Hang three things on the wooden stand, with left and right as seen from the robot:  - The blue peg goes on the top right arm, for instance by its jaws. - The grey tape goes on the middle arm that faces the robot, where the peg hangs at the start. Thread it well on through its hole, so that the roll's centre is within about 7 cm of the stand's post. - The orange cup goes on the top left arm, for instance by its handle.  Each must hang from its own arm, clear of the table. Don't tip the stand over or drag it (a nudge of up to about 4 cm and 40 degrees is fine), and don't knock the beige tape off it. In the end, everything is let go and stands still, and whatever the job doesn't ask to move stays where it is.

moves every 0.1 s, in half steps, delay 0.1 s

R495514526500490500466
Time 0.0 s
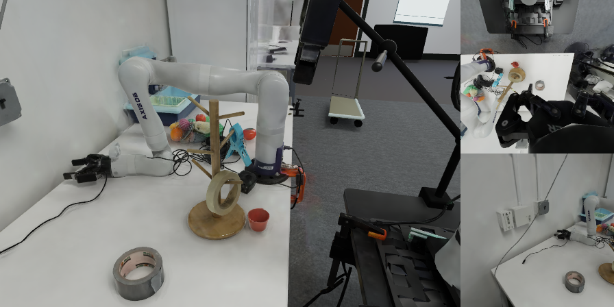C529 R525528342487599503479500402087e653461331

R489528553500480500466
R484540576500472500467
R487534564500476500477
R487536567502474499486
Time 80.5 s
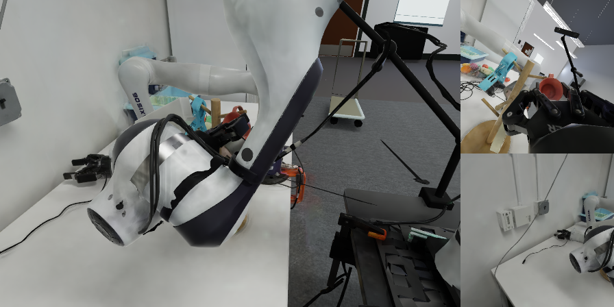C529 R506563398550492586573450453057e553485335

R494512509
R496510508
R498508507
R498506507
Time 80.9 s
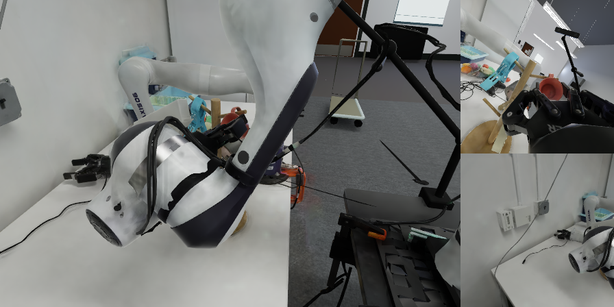C529 R505564399551492586573451453057e552485336

R499506506
R498506504
R498504501
hold
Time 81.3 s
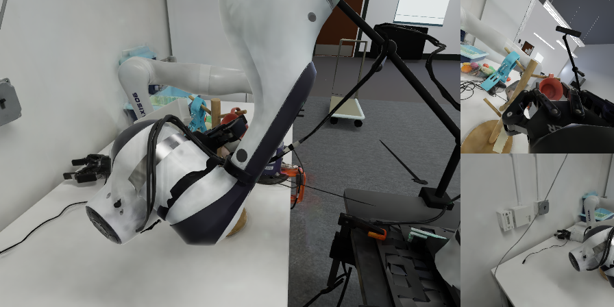C529 R505565400551493586573450453057e552485336

hold
hold
hold
R502500499502500499520
R502500499502500499520
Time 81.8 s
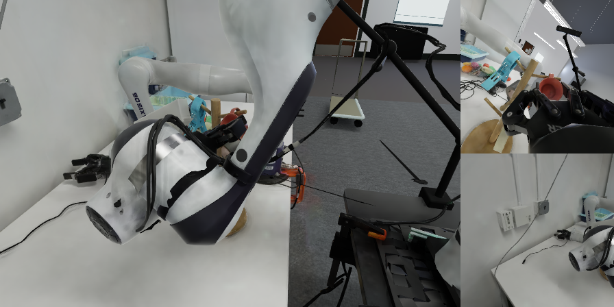C529 R505565400551494586573450453057e552485336

R502500499502500499520
R502498499502500499513
R500498497503500500505
hold
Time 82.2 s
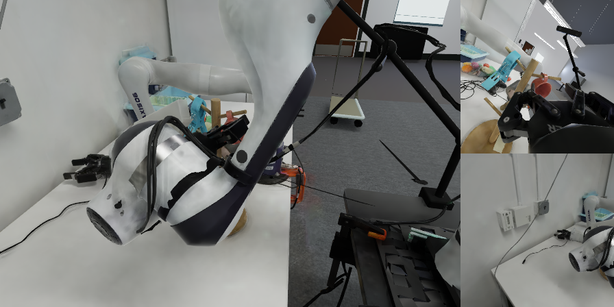C529 R505565400550493586573450453076e552486336

hold
hold
hold
hold
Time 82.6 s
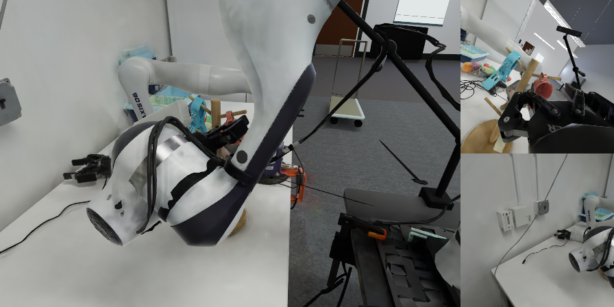C529 R505565400550493586573450453076e552486336

R502498499
hold
R490496480
R481494464
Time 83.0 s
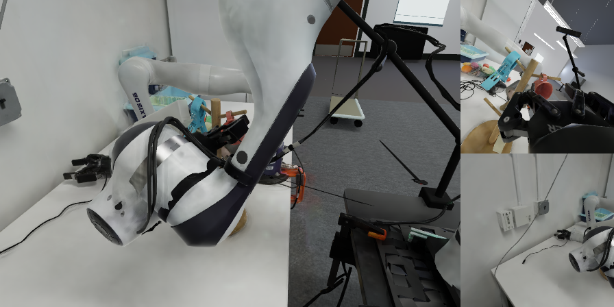C529 R505565400551492586573450453076e552486336

R474492455
R480496463
R485500469
R489502475497504500500
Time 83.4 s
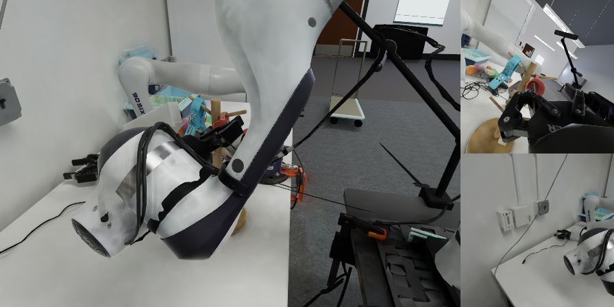C529 R501563394549491587574452454076e551487334

R491502477494506499500
R493502478494506499500
R493502478494506499500
R495502479495506496500
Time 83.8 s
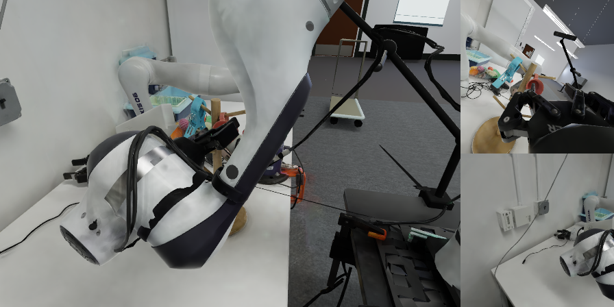C529 R499562391549491587575453453076e550489332

R495502479495506496500
R496504481495506496500
R499504486493506498500
R502506489493504498500
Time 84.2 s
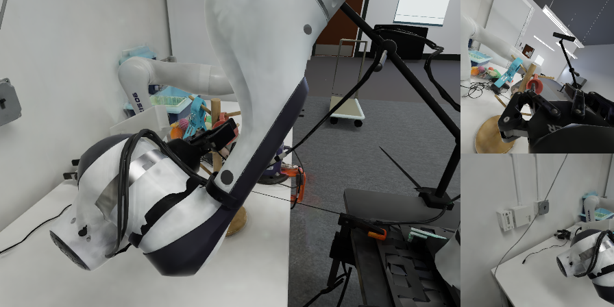C529 R497562389549491587575453453076e550490332

R504504492493504498500
R506504495495504496500
R506504495495506496500
R506504495495506496500
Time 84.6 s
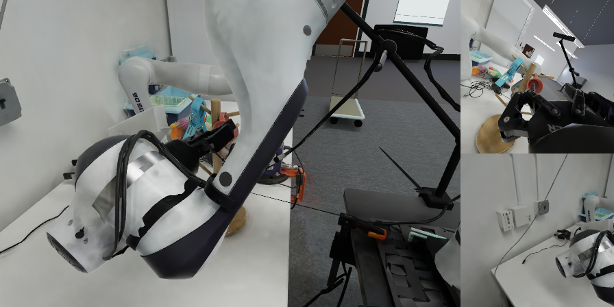C529 R497562388549491587574452453076e550490331

R503504498496504498500
hold
hold
hold
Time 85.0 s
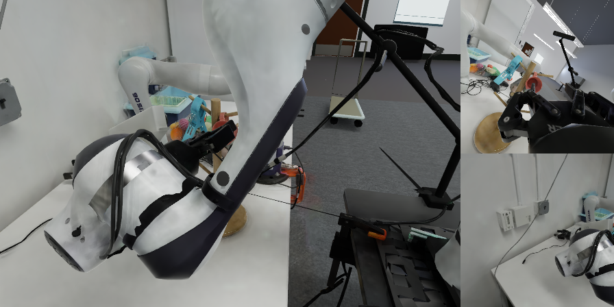C529 R498563388551493586573451453076e549490331

hold
hold
hold
hold
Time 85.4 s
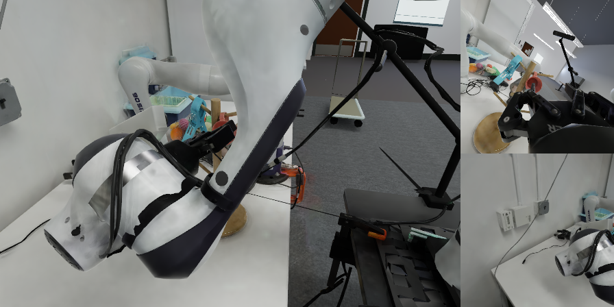C529 R498563388551492586573451452076e549490331

hold
hold
hold
hold
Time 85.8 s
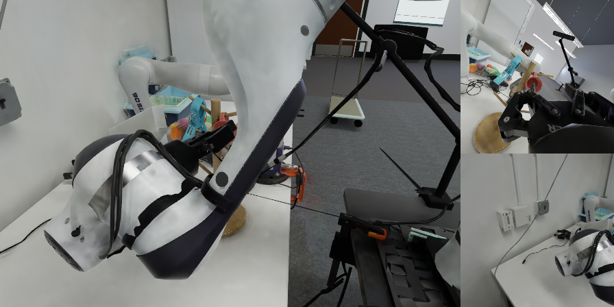C529 R498563388551492586573451453076e549490331

hold
hold
hold
hold
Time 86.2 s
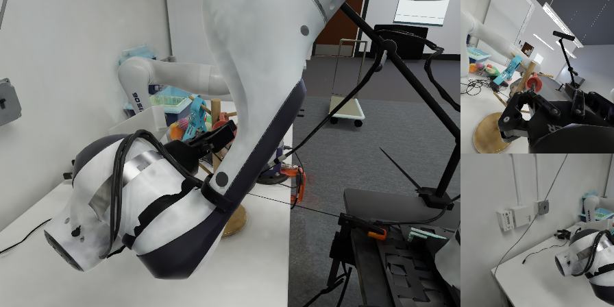C529 R498563388551492586573451452076e549490331

hold
hold
hold
hold
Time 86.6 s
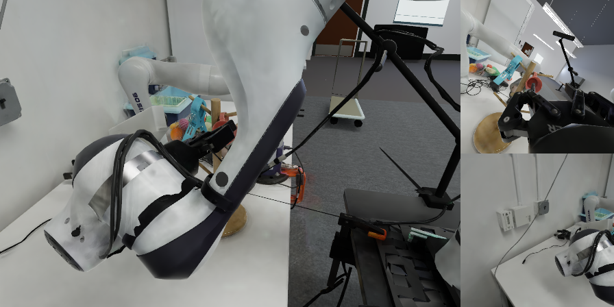C529 R498563388551492586573451452076e549490331

done
